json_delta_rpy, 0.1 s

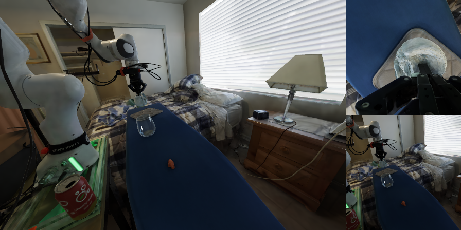R 357 207 148, -2 1 -100, -79 61 2, 2. Camera 240 -562 289, 38 84 -38, 89 -45 -11

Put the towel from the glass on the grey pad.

{"arm": {"position": {"x": 2.8, "y": 11.2, "z": -4.0}, "rotation": {"roll": 0.0, "pitch": 0.0, "yaw": 2.4}, "grip": 0.00}}
